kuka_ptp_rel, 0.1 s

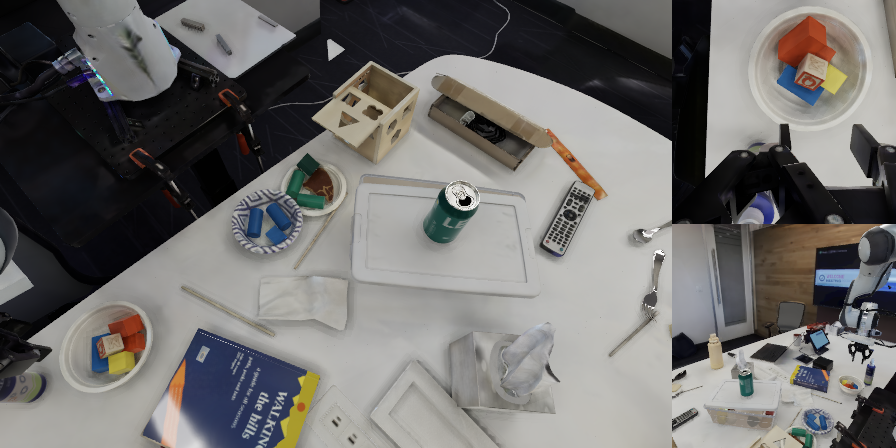R joints -14 31 -34 -129 37 149 9, 327 -403 198, 0 4 -100, 100 5 0, 48. Camera 693 -178 728, -30 34 -89, 74 68 1

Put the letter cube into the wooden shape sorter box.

PTP_REL {A1 0.10, A2 2.11, A3 1.46, A4 0.35, A5 3.60, A6 1.36, A7 2.52}
GRIP(49.1)
